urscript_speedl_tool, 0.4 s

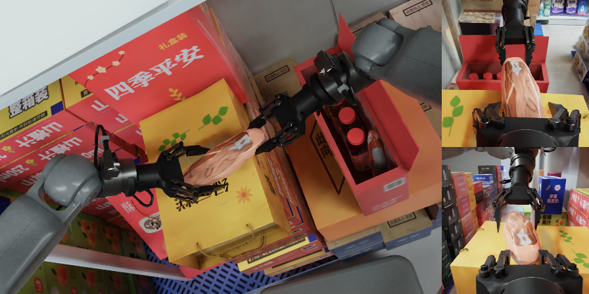R -260 833 334, -88 31 -36, -38 0 93, 45. L -334 834 291, 74 64 22, 31 -4 -95, 83. Camera 890, -34 87 35, 93 36 0

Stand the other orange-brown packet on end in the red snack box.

speedl(in_tool([0.021, -0.009, -0.026, 0.01, -0.18, 0.01]), a=5) # right
rq_move(255) # right
speedl(in_tool([-0.008, 0.006, -0.102, 0.00, 0.00, 0.00]), a=5) # left
rq_move(17) # left
